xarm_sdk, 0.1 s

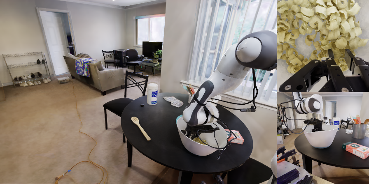R 457 -6 42, -1 0 -100, 17 98 0, 26. Camera -98 523 706, 87 -26 -41, -29 -96 1
arm.set_servo_cartesian([456.6, -5.6, 41.8, -179.9, -0.5, 170.0])
arm.set_gripper_position(249)

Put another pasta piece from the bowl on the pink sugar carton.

arm.set_servo_cartesian([456.5, -7.0, 43.0, -179.9, -0.4, 169.9])
arm.set_gripper_position(187)
